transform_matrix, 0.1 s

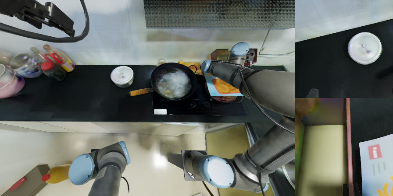R 702 -661 177, 39 -56 -73, -88 1 -48, 5. L 390 276 599, 53 8 -84, -13 -97 -18, 87. Camera 79 7 773, 46 1 -89, 1 -100 0
right matrix: -0.272 -0.879 0.391 0.702 -0.829 0.008 -0.559 -0.661 0.488 -0.477 -0.731 0.177; gripper: 0.005
left matrix: 0.834 -0.135 0.535 0.390 -0.210 -0.974 0.081 0.276 0.510 -0.180 -0.841 0.599; gripper: 0.087

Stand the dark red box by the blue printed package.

right matrix: -0.230 -0.917 0.325 0.710 -0.827 0.008 -0.561 -0.659 0.512 -0.398 -0.761 0.164; gripper: 0.000
left matrix: 0.834 -0.135 0.535 0.391 -0.209 -0.974 0.081 0.276 0.510 -0.180 -0.841 0.600
